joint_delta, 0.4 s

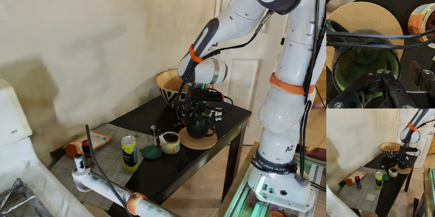R joints -7 -2 -10 -158 28 160 1, 394 -117 111, 14 13 -98, 70 69 20, 34. Camera -83 789 778, 48 -71 -52, -83 -56 -1

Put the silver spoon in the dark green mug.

R503505498494522504481501
